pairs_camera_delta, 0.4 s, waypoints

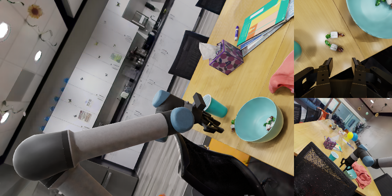R 304 122 784, 89 42 20, -3 50 -87, 39. Camera 568, -89 -41 -21

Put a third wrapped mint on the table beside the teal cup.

position x=+36 y=-59 z=-134 rotation rx=+22.4 ry=+10.0 rz=+4.8 grip=+1
